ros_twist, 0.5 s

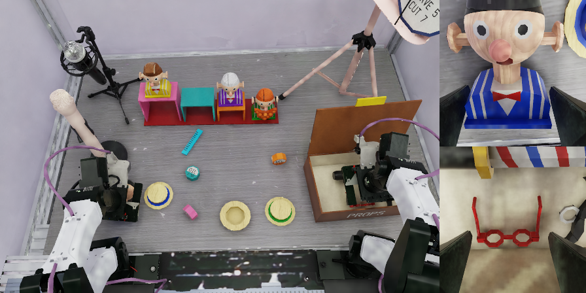R 170 -352 35, 28 0 -96, 8 -100 2, 83. L 152 322 25, 36 -3 -93, -12 -99 -2, 85. Camera -167 13 957, 49 3 -87, -2 -100 -4

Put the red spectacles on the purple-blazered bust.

right_twist: {linear: {x: -0.008, y: 0.001, z: -0.012}, angular: {x: 0.02, y: 0.07, z: 0.00}}
right_gripper: {position: 0.082}
left_twist: {linear: {x: -0.001, y: 0.000, z: 0.002}, angular: {x: 0.02, y: 0.19, z: 0.00}}
left_gripper: {position: 0.087}
